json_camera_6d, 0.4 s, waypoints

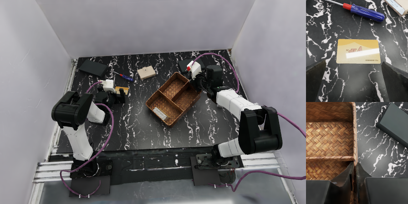R 208 -109 906, -48 -36 80, 69 -72 9, 5. L -219 -57 1001, 17 -69 70, 98 9 -15, 90. Camera 868, -1 -52 -86
{"right": {"position": [0.208, -0.109, 0.906], "rotation": [-0.543, -0.595, -0.592, 0.692, -0.717, 0.085], "gripper": 0.005}, "left": {"position": [-0.219, -0.057, 1.001], "rotation": [-0.035, -0.719, -0.694, 0.985, 0.093, -0.146], "gripper": 0.090}}

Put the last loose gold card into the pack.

{"right": {"position": [0.208, -0.108, 0.906], "rotation": [-0.544, -0.595, -0.592, 0.692, -0.717, 0.085], "gripper": 0.000}, "left": {"position": [-0.216, -0.075, 1.000], "rotation": [-0.098, -0.630, -0.770, 0.984, 0.055, -0.171], "gripper": 0.091}}
